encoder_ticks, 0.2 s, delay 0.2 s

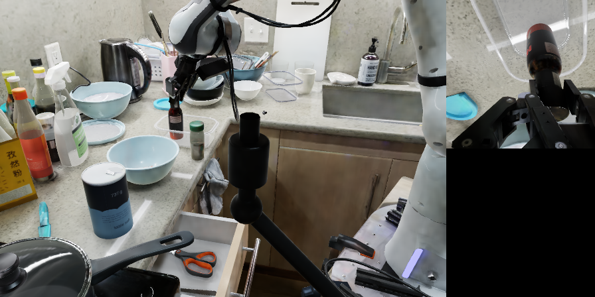R joints -2 28 -2 -104 17 156 -24, 745 -49 141, 40 6 -91, -12 99 1, 33. Camera -28 641 523, 57 -67 -48, -76 -65 0
2021,2369,2027,860,2244,3825,1779,33

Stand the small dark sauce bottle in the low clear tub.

2021,2365,2028,848,2244,3842,1777,56
